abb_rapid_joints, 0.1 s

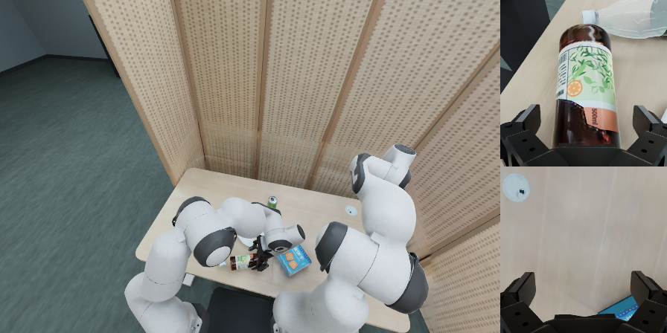R joints -11 0 -23 -112 0 111 12, 457 -564 348, -1 0 -100, -100 2 1, 85. L joints -36 29 -20 -122 24 107 141, 267 -48 58, -13 64 -75, 98 19 -1, 85. Camera -99 -39 1129, 69 2 -72, 5 -100 2
T_ROB_R: MoveAbsJ [-11.4,-0.2,-22.8,-111.6,-0.2,111.1,11.9], vmax, fine, tool0;
T_ROB_R: g_MoveTo 84.9;
T_ROB_L: MoveAbsJ [-36.0,28.5,-20.1,-122.0,24.4,106.9,140.7], vmax, fine, tool0;
T_ROB_L: g_MoveTo 85.0;

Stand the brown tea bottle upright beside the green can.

T_ROB_R: MoveAbsJ [-11.4,-0.2,-22.8,-111.7,-0.2,111.2,11.9], vmax, fine, tool0;
T_ROB_L: MoveAbsJ [-35.3,29.2,-19.5,-124.3,25.1,110.9,139.7], vmax, fine, tool0;
